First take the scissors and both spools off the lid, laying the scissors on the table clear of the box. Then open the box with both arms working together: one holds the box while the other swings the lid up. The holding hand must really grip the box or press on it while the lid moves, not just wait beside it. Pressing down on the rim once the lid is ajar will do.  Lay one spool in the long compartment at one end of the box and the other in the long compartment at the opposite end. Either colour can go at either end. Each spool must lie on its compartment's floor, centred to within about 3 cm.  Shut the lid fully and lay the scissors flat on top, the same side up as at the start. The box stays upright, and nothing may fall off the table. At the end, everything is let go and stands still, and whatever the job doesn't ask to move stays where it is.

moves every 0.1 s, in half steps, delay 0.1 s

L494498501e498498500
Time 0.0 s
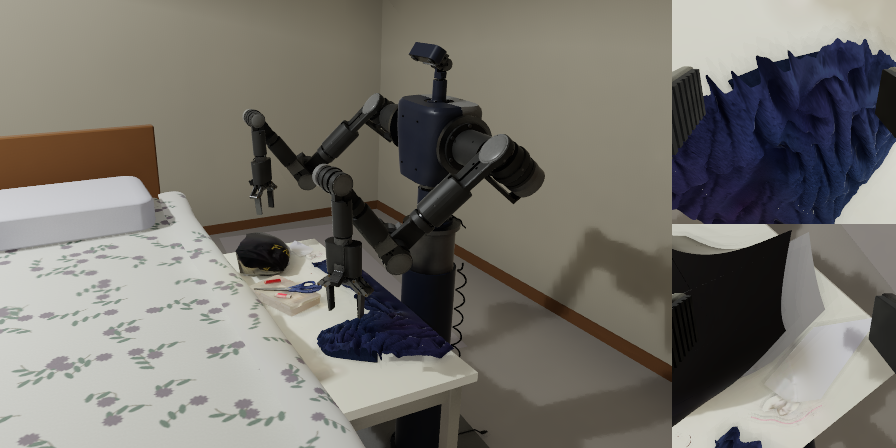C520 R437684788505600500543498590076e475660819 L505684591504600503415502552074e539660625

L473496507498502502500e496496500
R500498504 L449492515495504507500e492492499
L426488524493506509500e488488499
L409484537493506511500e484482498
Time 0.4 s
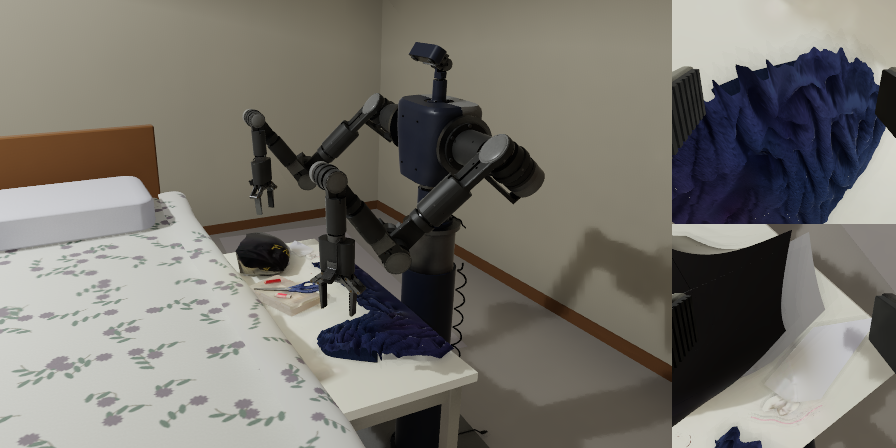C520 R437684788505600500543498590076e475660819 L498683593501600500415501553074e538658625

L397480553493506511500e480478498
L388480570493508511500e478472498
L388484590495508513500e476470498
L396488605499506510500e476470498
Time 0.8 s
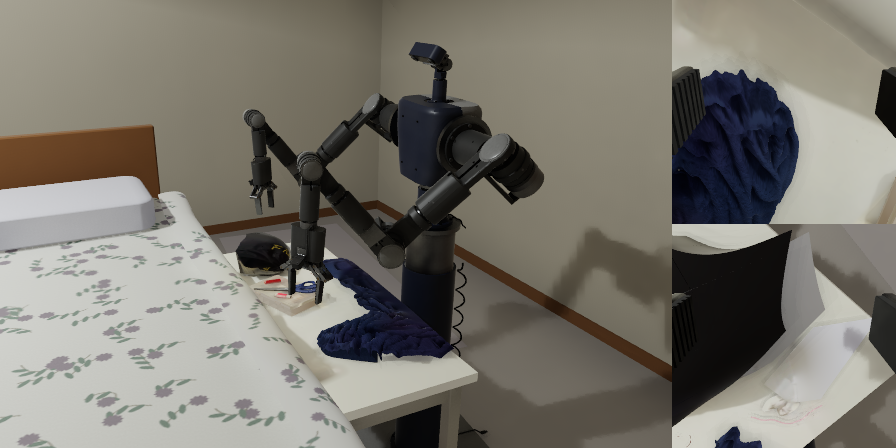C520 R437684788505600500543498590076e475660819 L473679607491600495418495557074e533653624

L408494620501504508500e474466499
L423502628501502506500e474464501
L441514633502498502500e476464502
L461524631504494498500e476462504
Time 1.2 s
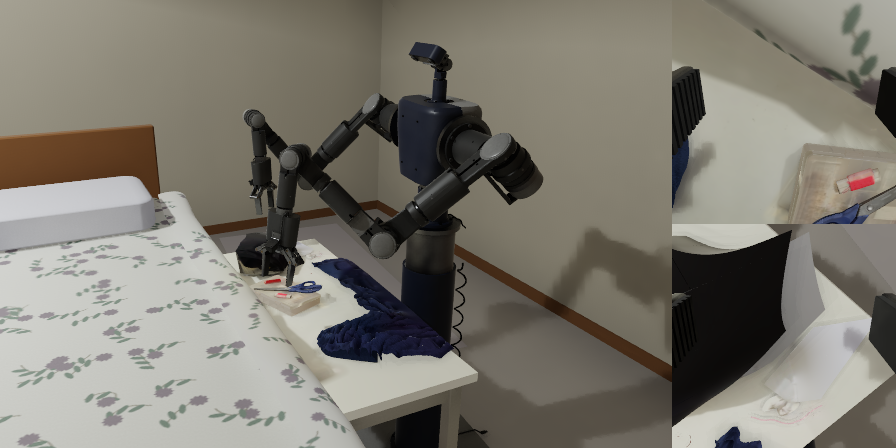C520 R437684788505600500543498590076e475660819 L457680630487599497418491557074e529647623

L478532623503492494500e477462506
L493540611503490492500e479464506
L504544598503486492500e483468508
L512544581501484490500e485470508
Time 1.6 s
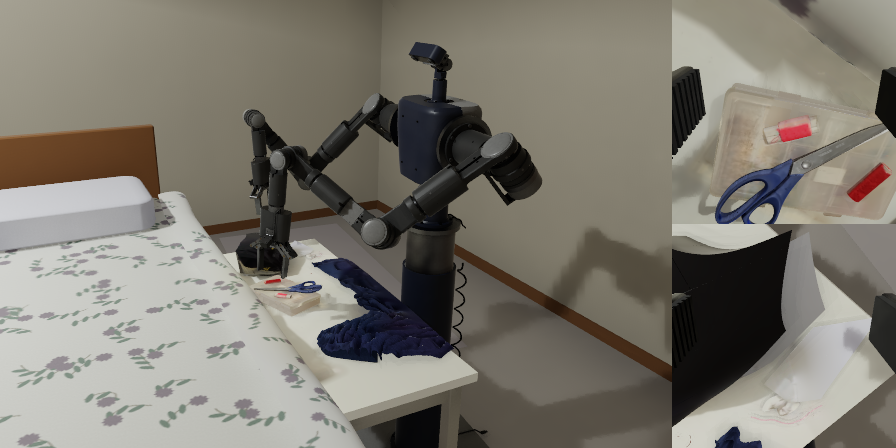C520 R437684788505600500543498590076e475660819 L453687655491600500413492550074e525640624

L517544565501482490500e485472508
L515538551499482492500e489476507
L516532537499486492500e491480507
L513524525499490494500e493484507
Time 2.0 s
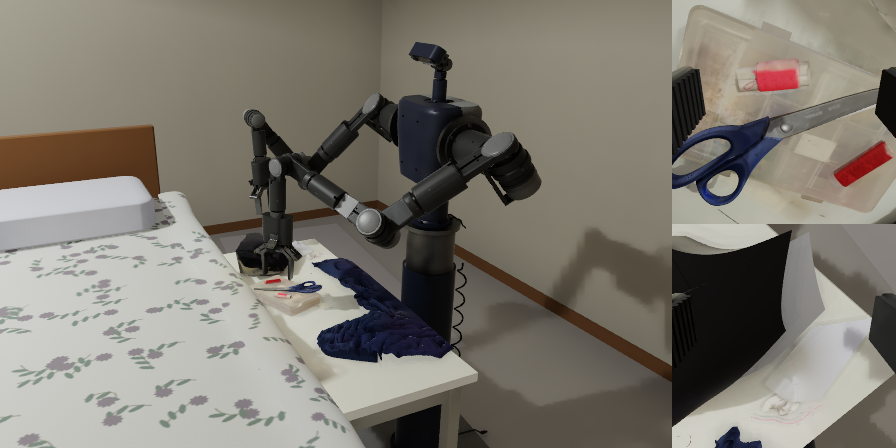C520 R437684788505600500543498590076e475660819 L457697669499600500407499537074e522635625

L506514516500492496500e496492504
L503506508e498496504
L500500504
hold
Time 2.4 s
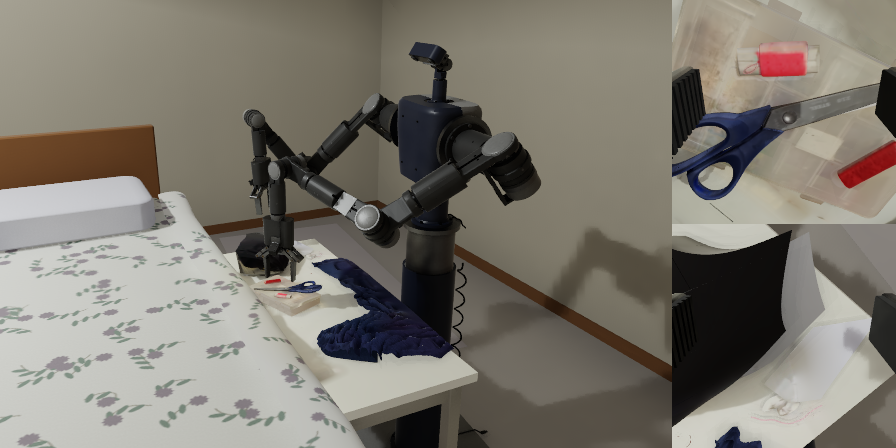C520 R437684788505600500543498590076e475660819 L458698670501600500406501534074e521633626

hold
L498500504
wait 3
R497500494500506500492 L502512498500500500493
R497500488500512500492 L506524495500502502493
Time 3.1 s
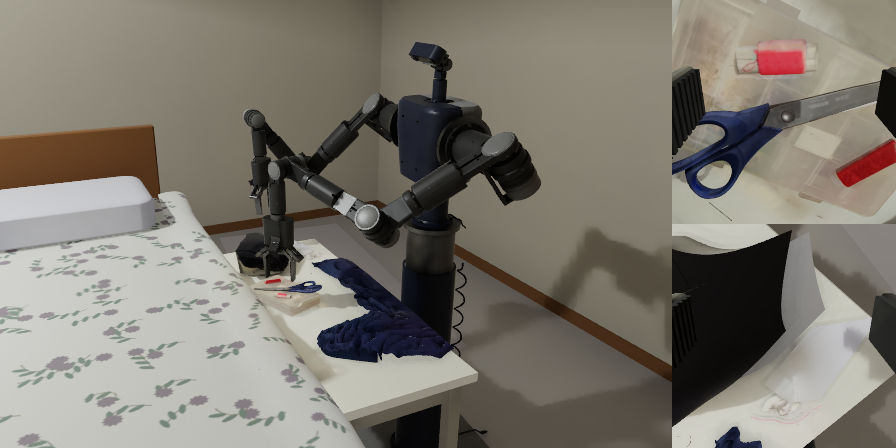C520 R436684788505600500544498590075e475660818 L458698671500600500406500534074e521634626

R498500484500514502494 L507528493500502500495
R498500484500516502500 L507530491
R496500484500516500500e496494504 L505530491
R499500490500508500500e493492515 L506520495
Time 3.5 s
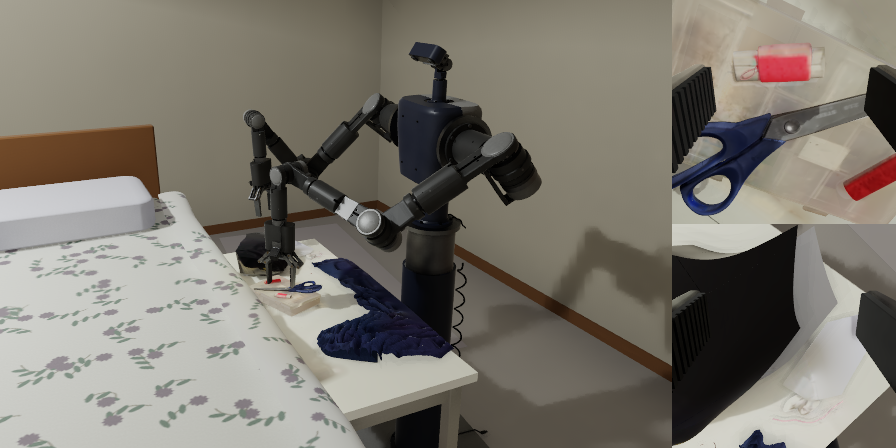C520 R436684785504600500554498584067e475660815 L459703670500600500406500535067e523636625

R495500490502510502500 L504520498
R494500479500520502500 L500526500
R495500470498522500500 L502530498
R498500478500516500500e495494492 L502522498e509520507
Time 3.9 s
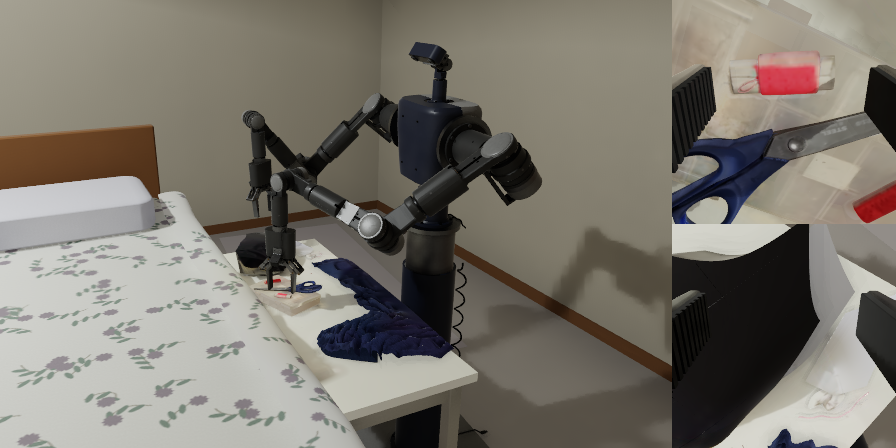C520 R435684782503600500564498577067e474659815 L459708670500600500406500535067e524639624

R499500490e495494507 L502510498500500500474e507516507
L502504504500500500474
L500502502500500500481
L500500502500500500492
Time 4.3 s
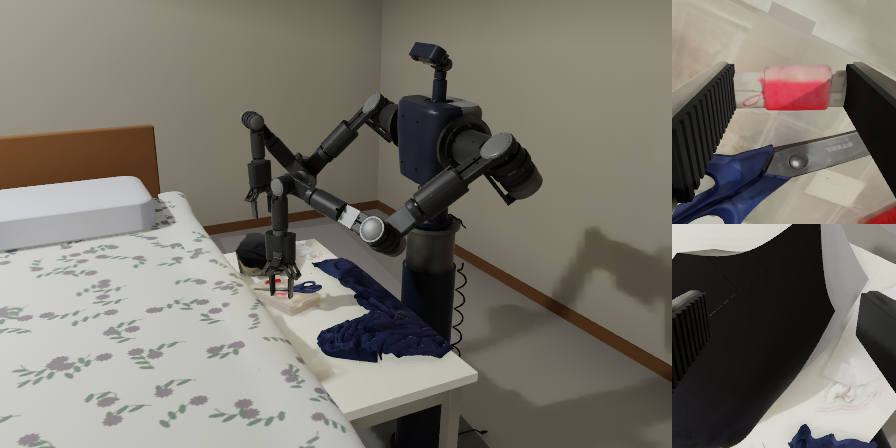C520 R435684779503600500568498573067e474658813 L459710669499600500406499535050e525641625

L500500500500500500492
L500502500500500500492
R492474465500516500500 L500474500
R485448429500532502500 L500448500
R483432407498524502500 L533434513500516502490
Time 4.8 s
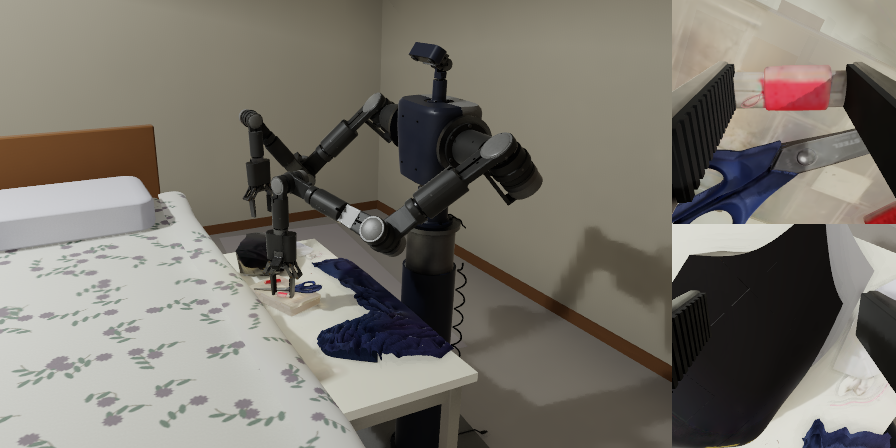C520 R433679773502600500577498564067e472654807 L460706669500600500406500535050e524641624

R482432405498512502500 L567428525500534502490
R481432407498510502500 L581430530500540500490
R481432407500512502500e479426430 L581430528500538500490
R483432407500512502500e483422431 L579428530500538502490
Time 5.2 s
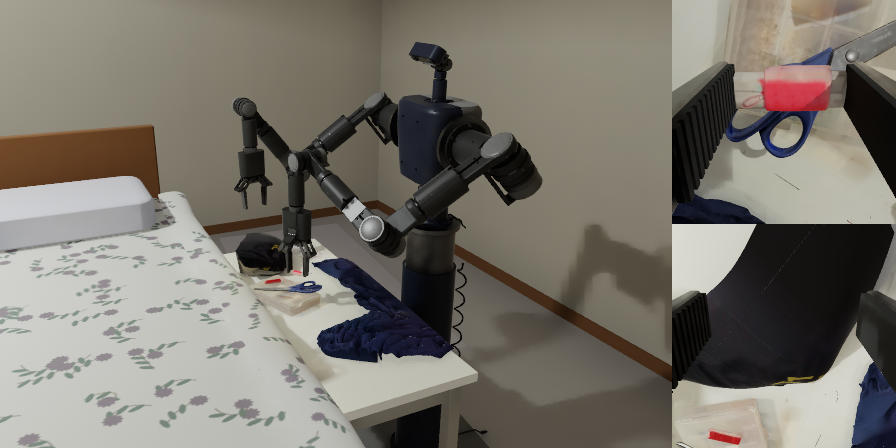C520 R430668758502600500583498556067e468644792 L473692674500600500416500555050e524640623

R483430409500510502500 L579428530502538502490
R490458445 L546458519502522502490
R500484480 L511488507500506502490
hold
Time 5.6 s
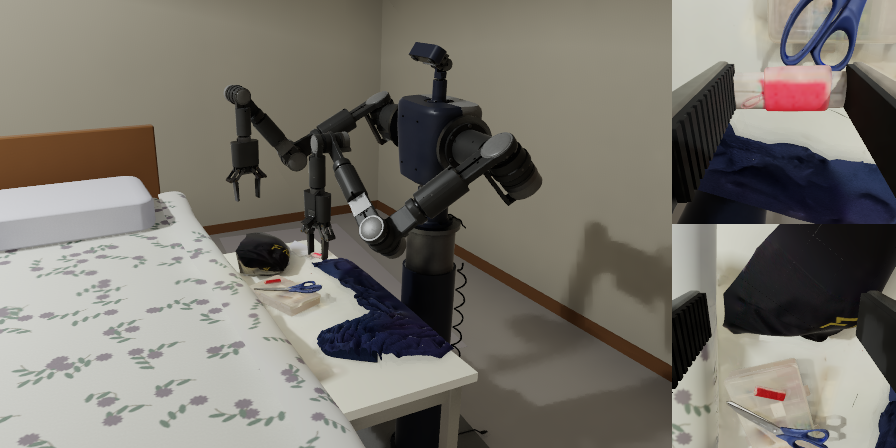C520 R427657743500600499586500552067e465631781 L486681679500600500429500571050e524640623

hold
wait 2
L504514500500506500490e506510499
L517548504500518500490e520540502
L535586509498532498490e539572508
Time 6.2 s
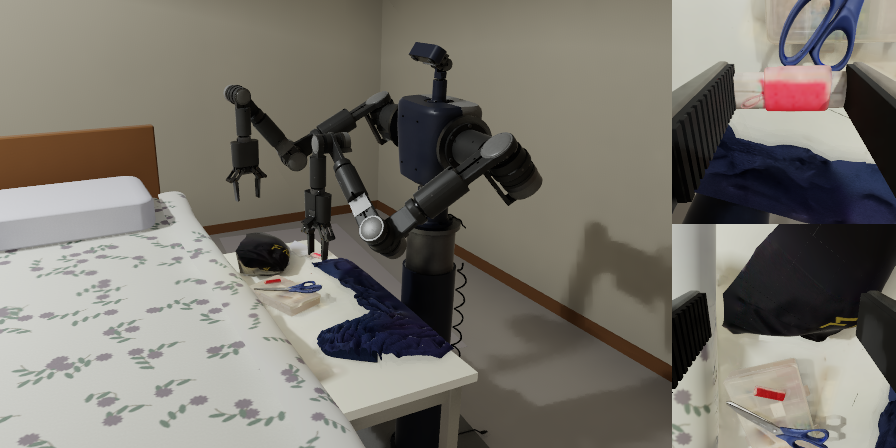C520 R427657743500600499586500552067e465631781 L486683679499600500432499574050e526642623

L554608515498542498490e556592512
L565610522500544496490e566596513
L565594522502540496490e562582512
L546560517502524498490e543554508
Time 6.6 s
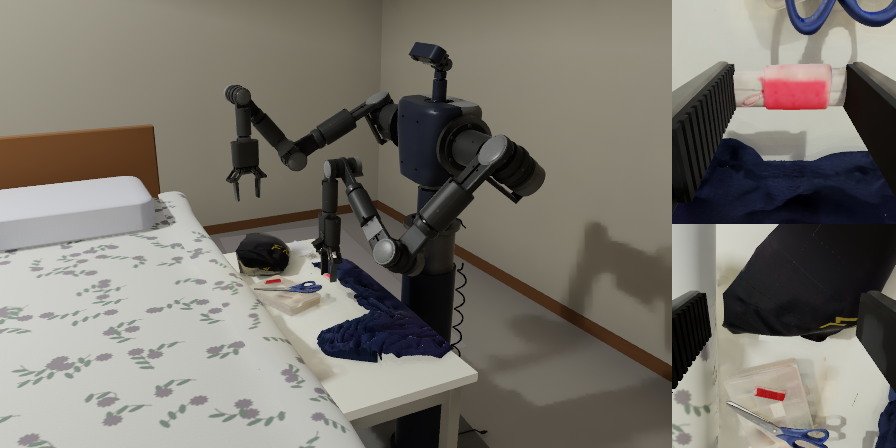C520 R427657743500600499586500552067e465631781 L496703682499600499458500591050e535657625

L523526508502508498490e520524502
L506508501
hold
hold
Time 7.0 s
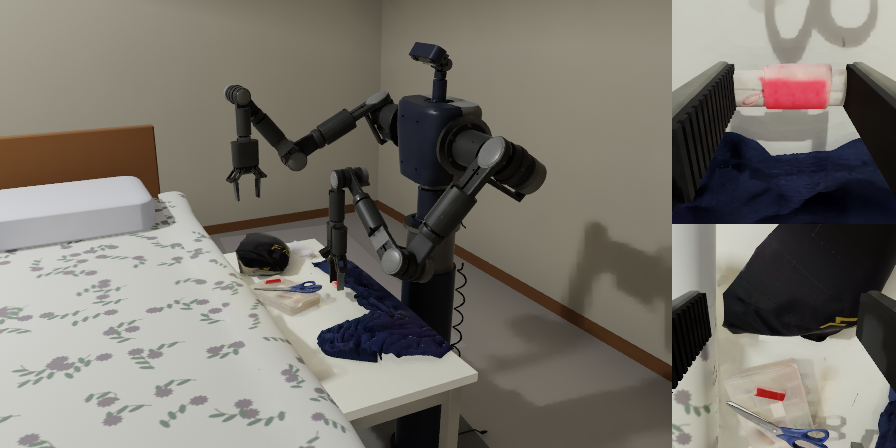C520 R427657743500600499586500552067e466631781 L500709684500600500464500593050e540663626

hold
R501510490e502502498
R506534457500504500500e511510485
R516566418502508500500e523518470
R533594386504510500500e536526456
R551614366504512500500e543530449
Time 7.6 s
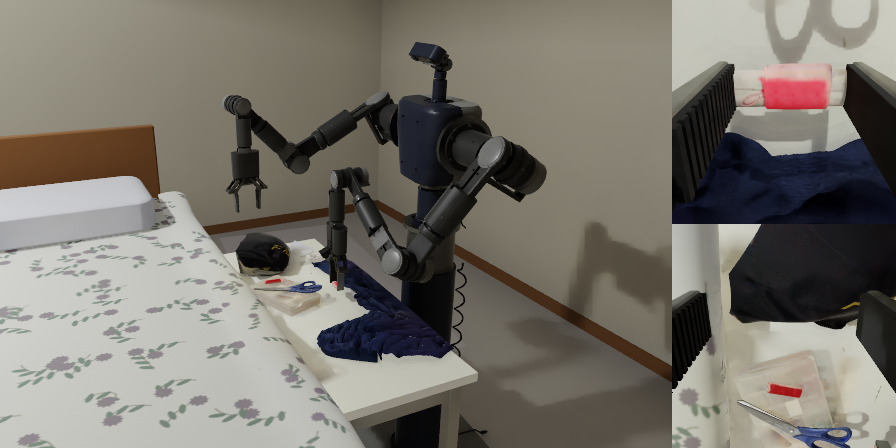C520 R428667731500600500589500546067e469634777 L500709684500600500464500593050e540663626

R570622360502512500500e547532449
R581620369500512500500e549530453
R583606389498512500500e544526459
R572584414498510498500e537518468
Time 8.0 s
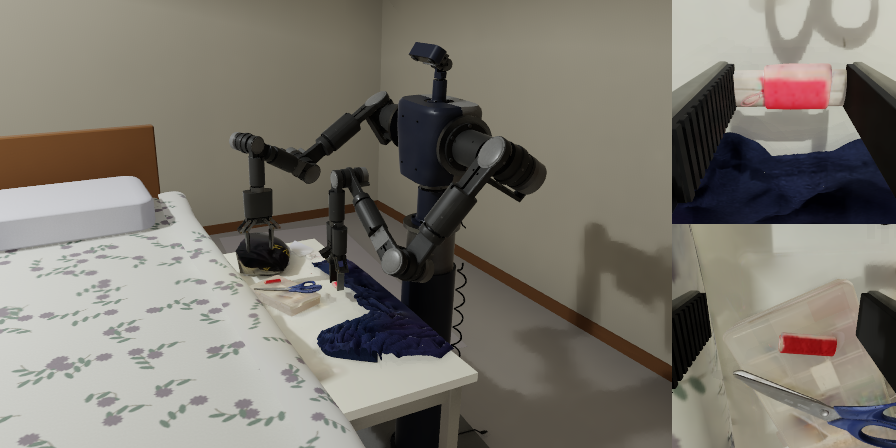C520 R441691704499600500594501535067e477639768 L500709684500600500464500593050e540663626

R547552451e522508480
R522520482e509502491
R506504495
hold
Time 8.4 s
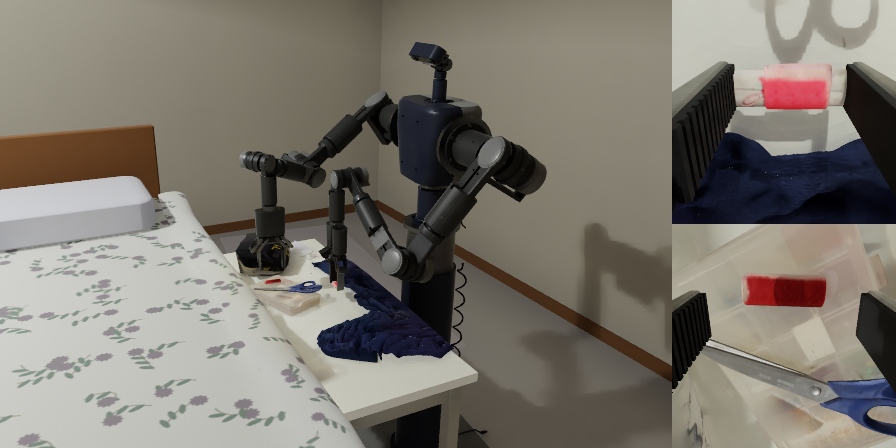C520 R449700695500600499595500532067e482641764 L500709684500600500464500593050e540663626

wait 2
R500512500500502500500 L502506500
R500524502500504500500 L502510500
R500530504 L502514500
R500530504500504500500 L500514500e518520518
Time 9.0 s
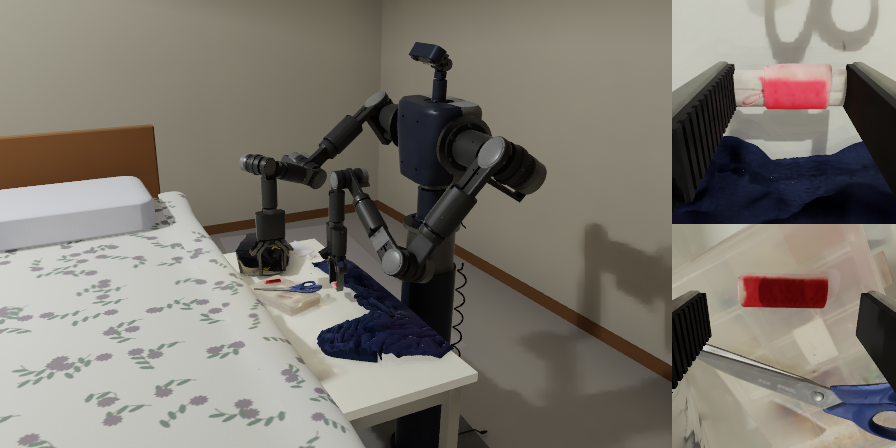C520 R450702694500600499595500531067e482643765 L500709684500600500464500593050e540664626

R500520504 L500510500e519522524
R502518502e491498511 L505516508
R500520500e489496511 L502526504
R497524506 L502530500
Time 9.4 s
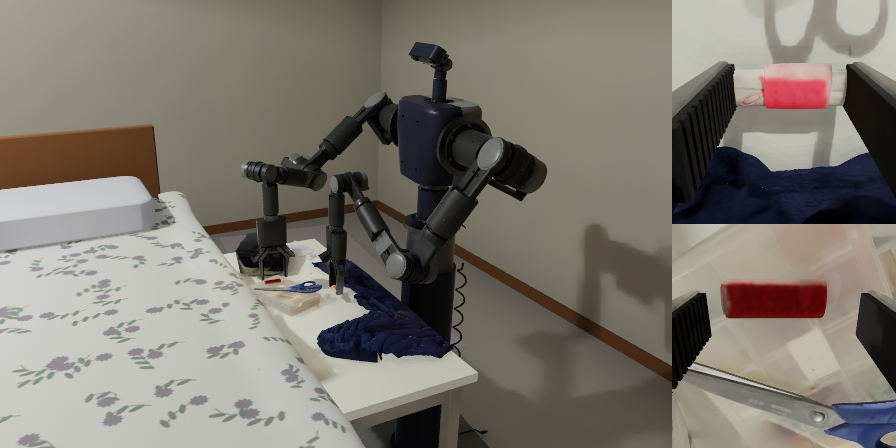C520 R450708694501600499596500529067e482644766 L500713684500600500464500593050e543667629

R498522502 L502530498e521522512
R500516502 L502522498e522522518
R502508502502500500474 L507510505500500500515
R500502500500500500474 L502502502500500500515
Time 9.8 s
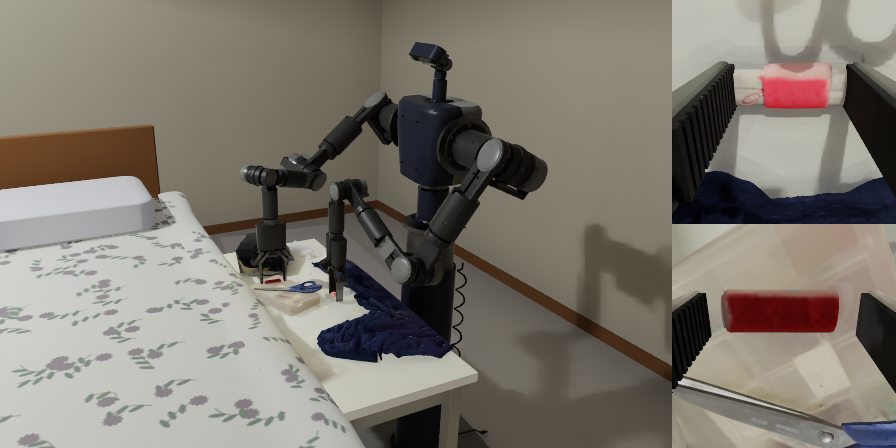C520 R450711695500600499596500529063e482645767 L500718683499600500464500593050e547670630

R500500498500500500481 L500500502500500500513
R498498500500500500491
R500496502500500500491
R500498500500500500491
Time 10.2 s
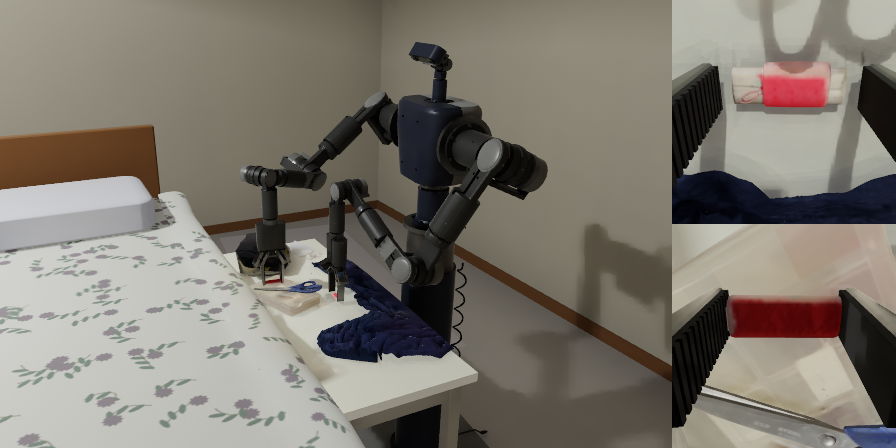C520 R449710695500600499596500529050e482644767 L500718683499600500464500593062e546670630

hold
R500474500 L500470500
R500448500 L500440500
R517432528498484502490e471490531 L460428498500516500492
R538428560498466502490e464508560 L421426496502534500492
R515462551502478502490 L441452494500520502493
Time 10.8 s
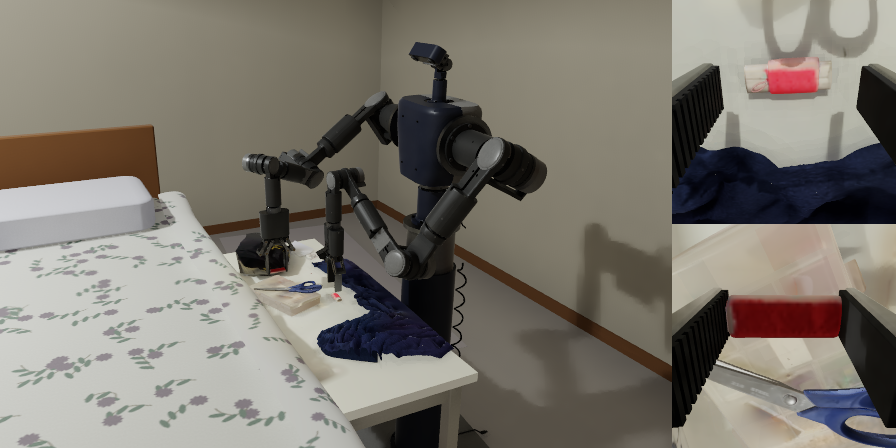C520 R454700699501600499593500538050e479643769 L496708683501600500473501596058e542665632

R500492516 L478482496
R498500500
hold
hold
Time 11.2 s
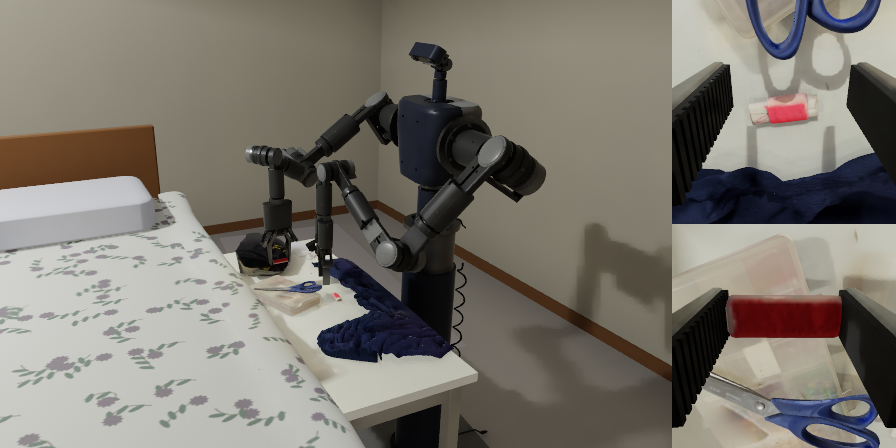C520 R455697703501600500590500543050e477644774 L491703682500600499478501598053e536660631

hold
R503508510498496502490e499510514
R513526533498484502490e496530543
R531550563500470502490e497550573
R546564582502464500490e501558592
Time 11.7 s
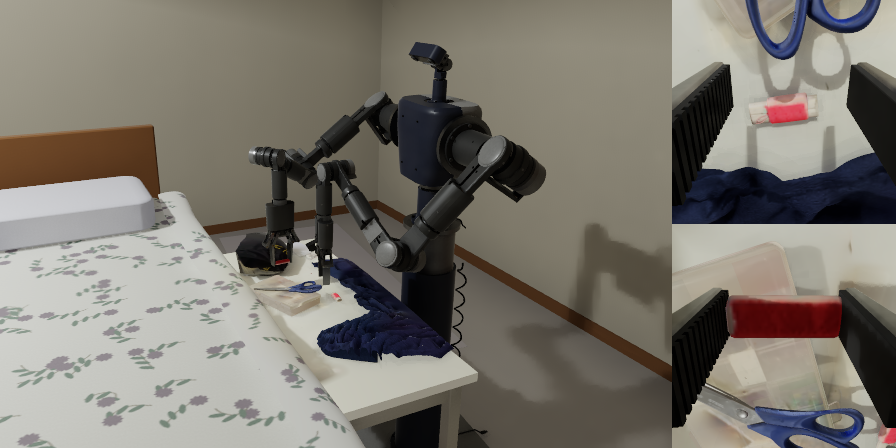C520 R457700707499600498586502551050e476647779 L491703682500600499478501598053e536660631

R555562583502466498490e503552590
R540544562502478498490e504534564
R517520530502492500490e503514528
R503506508
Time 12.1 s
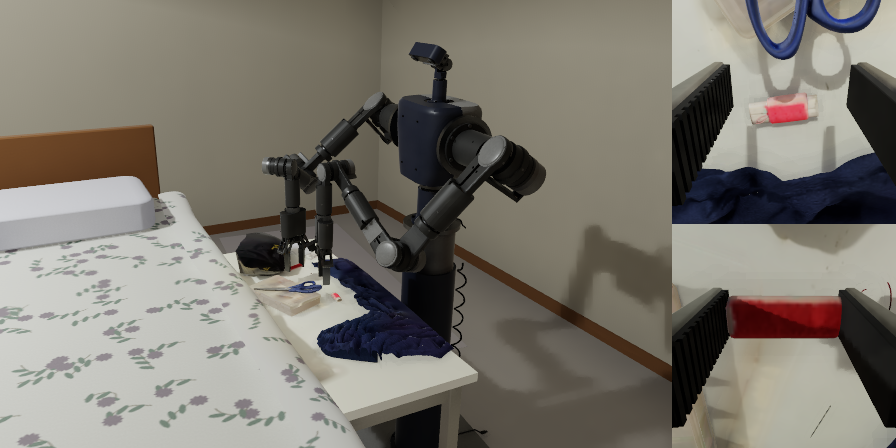C520 R466710721500600500574500567050e477656794 L491703682500600499478501598053e536659631

hold
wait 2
L490498501500502500500e491490495
L462498504498508500500e468458483
L430496501498514500500e445420471
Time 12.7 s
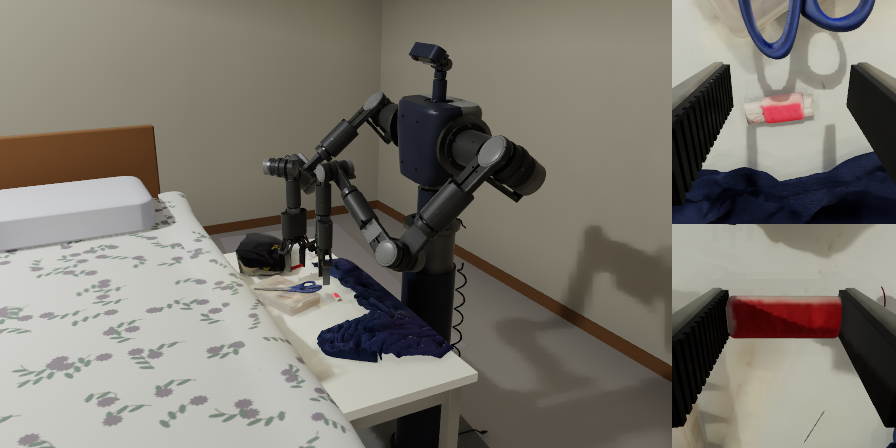C520 R466710721500600500574500567050e477656794 L489704684501600500480500598053e534657630

L406488487498512500500e434392464
L395478472e436378466
L402470466e449388475
L431474471498498504500e470424485
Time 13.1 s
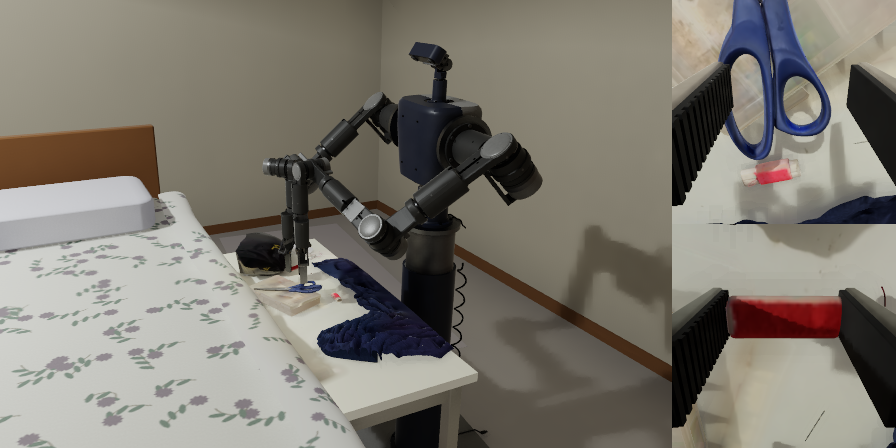C520 R466710721500600500574500567050e477656794 L472702683501600500487500599053e523639625

L468486485e489468491
L493496493
hold
hold
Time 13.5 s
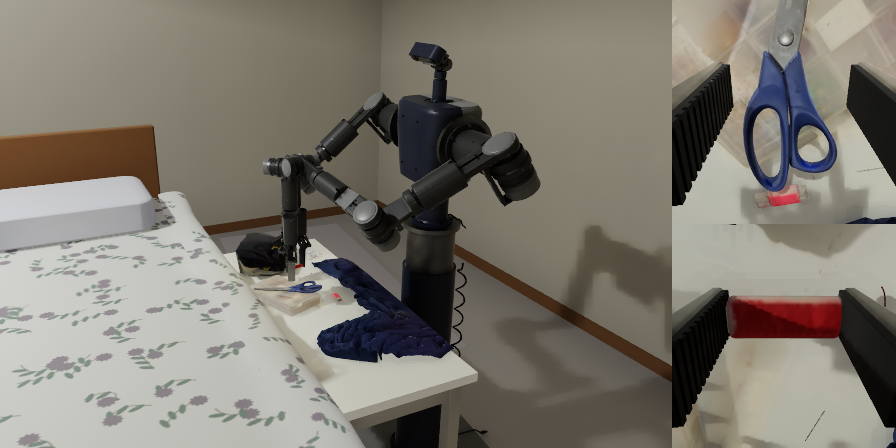C520 R466710721500600500574500567050e477656794 L465699680499600500486500599053e520630623

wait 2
R500506500 L502512500
R500512500 L506524499
R502514500 L508528497500502498500e516542516
R502514500500498500490 L508526497e518548522
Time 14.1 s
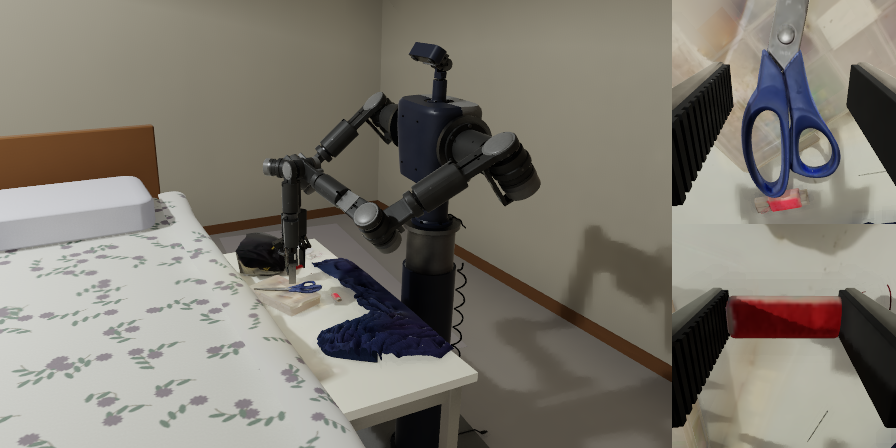C520 R466711720500600499574501567050e477657795 L465701679499600499487501599053e521632623

R500520500 L509528509
R500526500 L504524504
R502530502 L502522502
R502530502 L502524500e514532521
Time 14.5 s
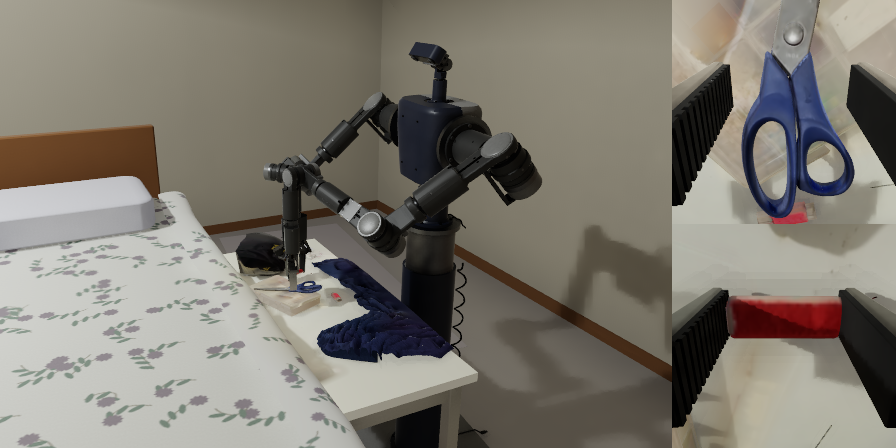C520 R466715720500600499573501568050e478658795 L466706679500600500487500599053e523639625

R500522502 L500518500e515534525
R500510502502500498515 L505510510502500498473
R500502500500500500515 L502502504500502500473
R500500500500500500512 L502500500500500500482
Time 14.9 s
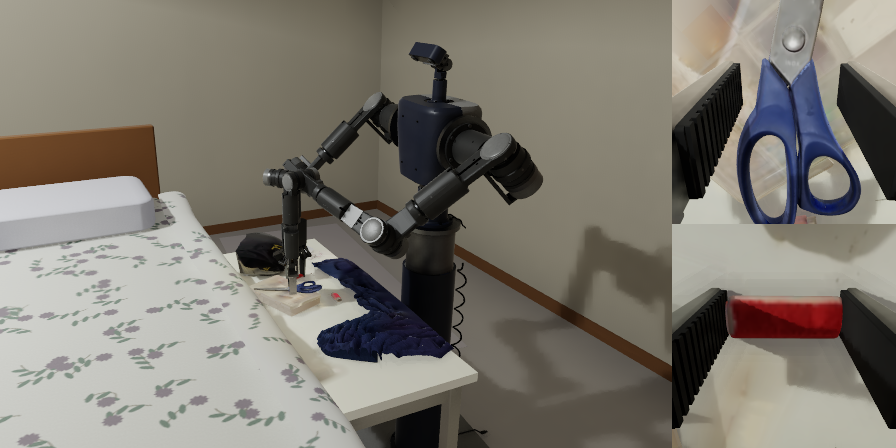C520 R466719720500600499574500568061e479659796 L466709679500600500487500599037e525643628

L500500500500500500491
L500500500500500500491
L500500500500500500491
hold
R500470500 L500474500
R500440500 L500448500
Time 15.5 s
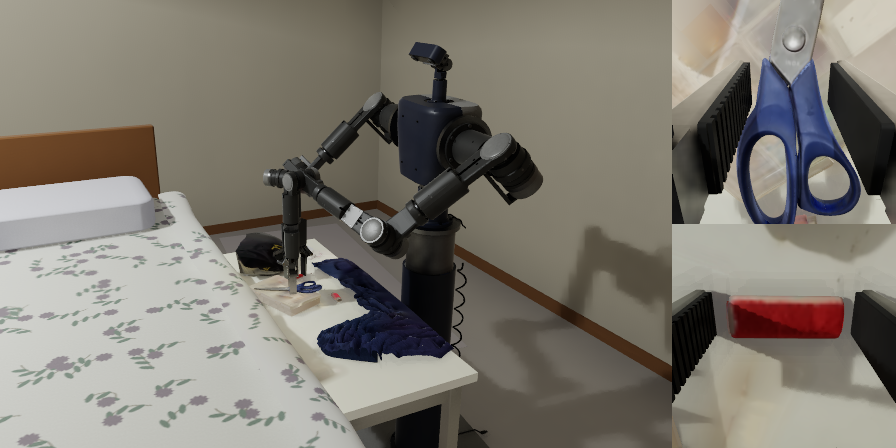C520 R466718721501600500573500568063e479659795 L467709679500600499488501599037e525643627

R492426459492500517506 L517432470500484500490
R486426419485500532506 L536426438500468502490
R496454442490496519505 L521460454502480502490
R502484482496496504500 L503492486
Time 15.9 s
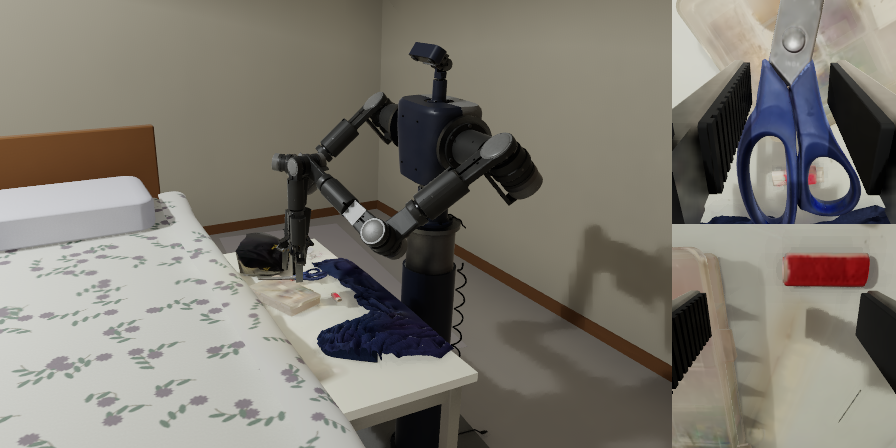C520 R465705712489599494573512567067e477655791 L471696672500600499475501597036e525642623

hold
hold
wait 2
L513516473500498500490e514520478
L545552413500496500490e553564426
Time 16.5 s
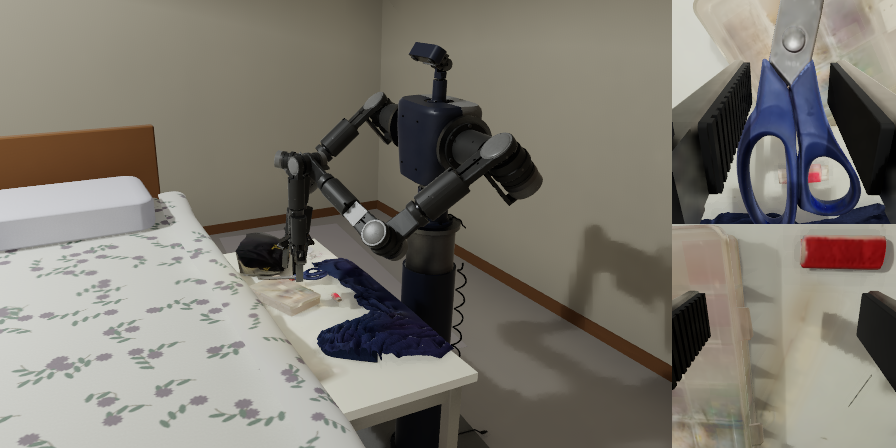C520 R465704711488599493572514568067e477655789 L471696671500600500474500597036e527644619

L579578365500494500490e589592388
L576568382e585574405
L540536442e544534455
L513512485
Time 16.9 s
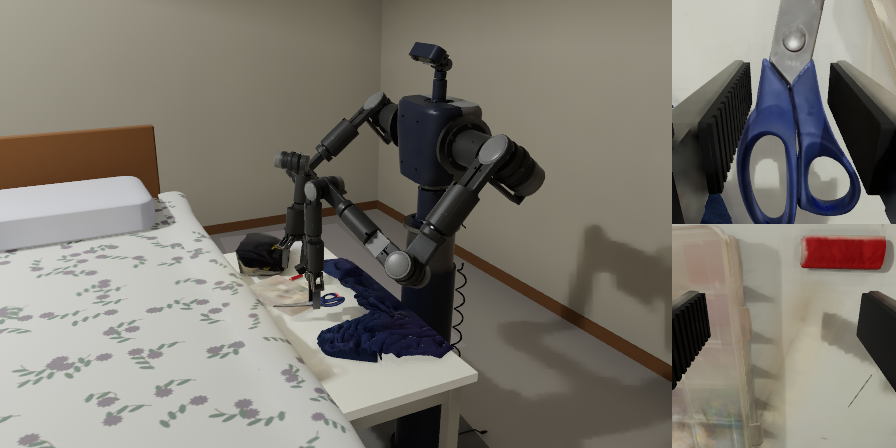C520 R465704711488599493572514568067e477655789 L484708650500600500471500596036e540656604

L502500500
hold
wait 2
L498512500
L498524500498498500490
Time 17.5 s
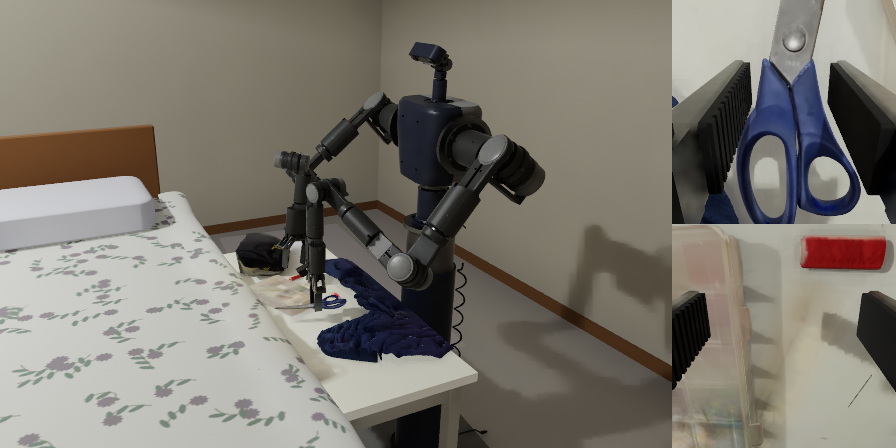C520 R465704711488599493572514568067e477655789 L484708650500600500471500596036e541658604

L502518498
L502520500e512522519
L500526500e516528522
L505530506
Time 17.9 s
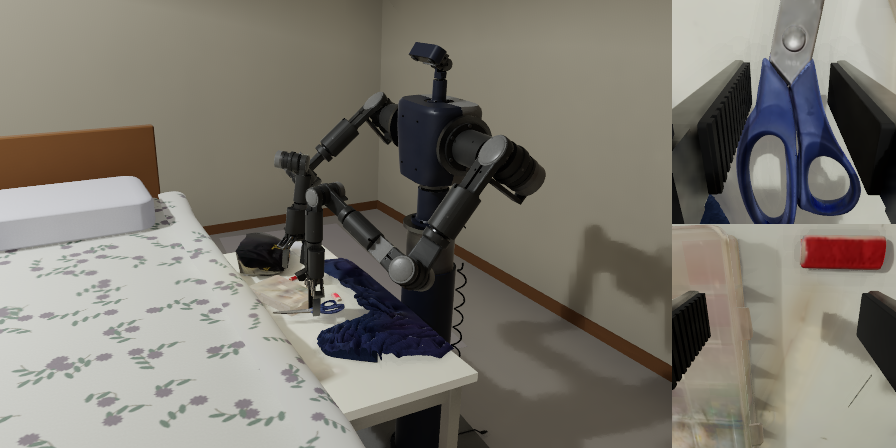C520 R465704711488599493572514568067e477655789 L484712649499600499470501596037e542660605

L504530502
L502522500
L502510500500500500514
L500502500500500500514e503508510
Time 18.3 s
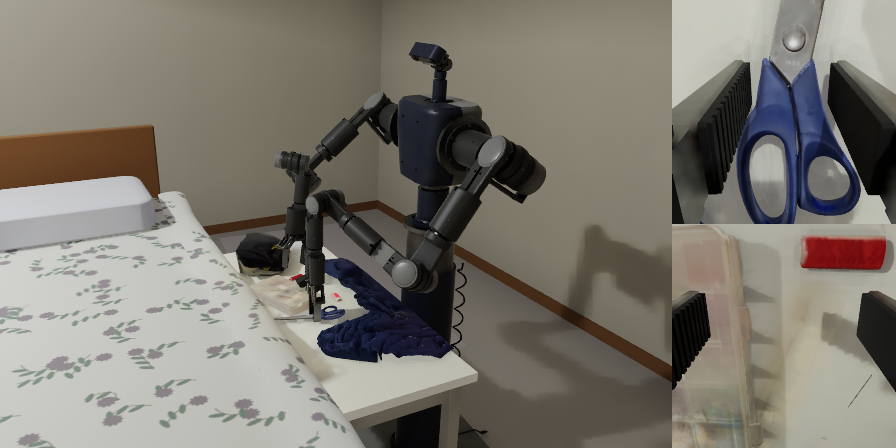C520 R465704711488599493572514568067e477655789 L484717650500600500470500595037e544663606

L500500500500500500512e503506512
L500500504
hold
hold
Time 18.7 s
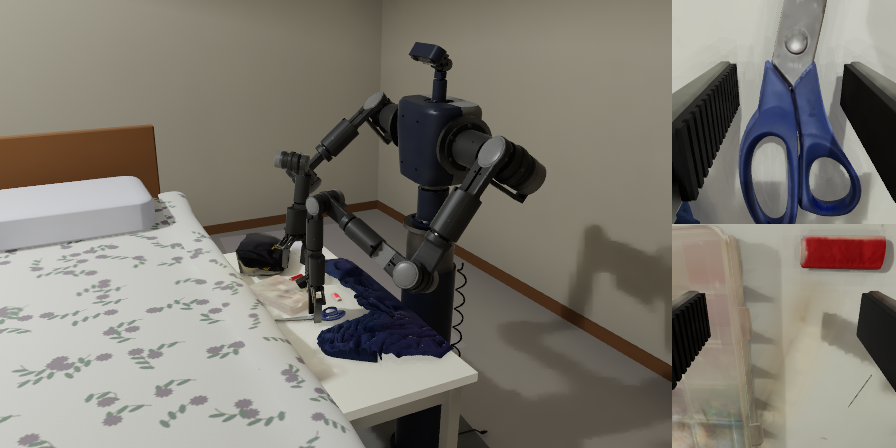C520 R465704711488599493572514568067e477655789 L484717649499600499470500595048e545663607

hold
L500470500
L500440500
L514432537500484500460
L531436571500468500460
L539438590502466502462
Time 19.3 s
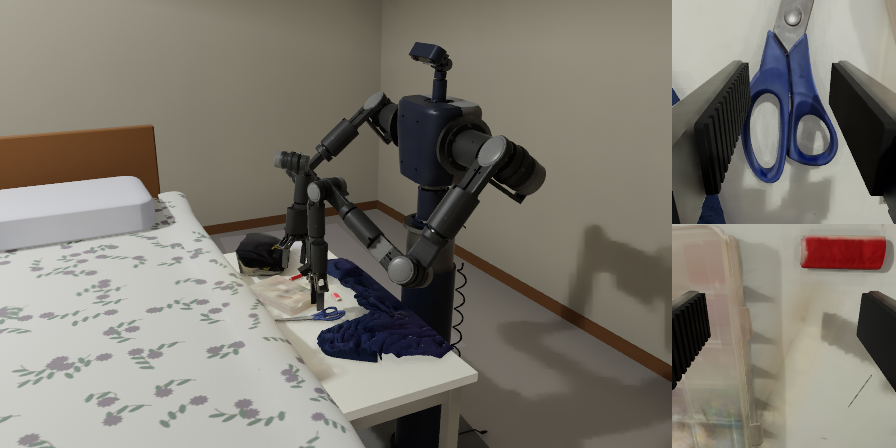C520 R465704711488599493572514568067e477655789 L487707653500600498461502592028e542662612

L542440592502464502482
L544440594502466502500
L544438594504466502500e484490584
L524464558504482500500e488488541
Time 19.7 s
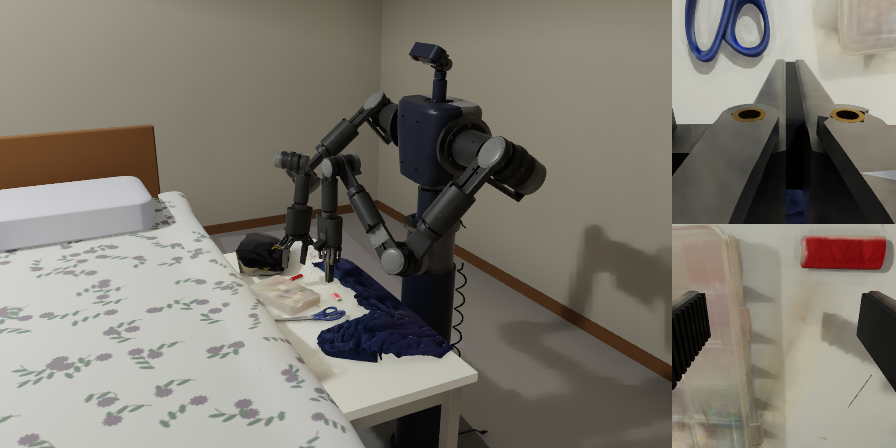C520 R465704711488599493572514568067e477655789 L496694670500600499436501577000e539663629

L504488518
hold
hold
hold
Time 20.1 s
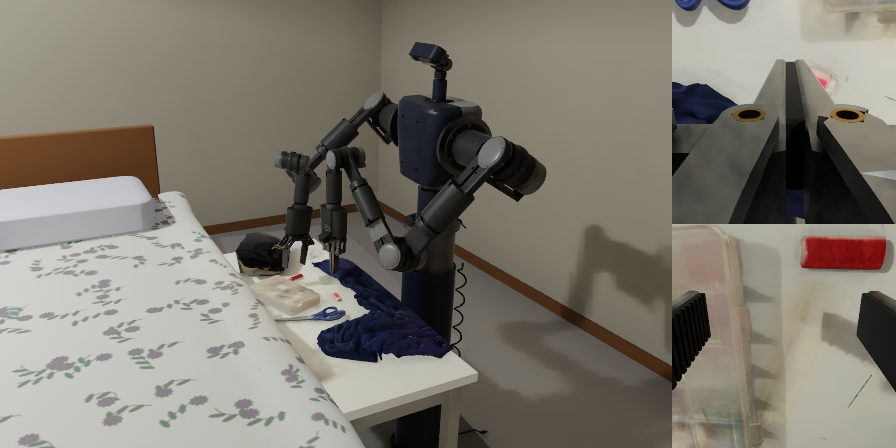C520 R465704711488599493572514568067e477655789 L498692675500600500433500574000e538662634

R494506497499502506500e502504502
R485518489496504522500e507512507
R479524476490504539500e512520515
R486522465483500548500e516526520
R502510458479494546500e516526522
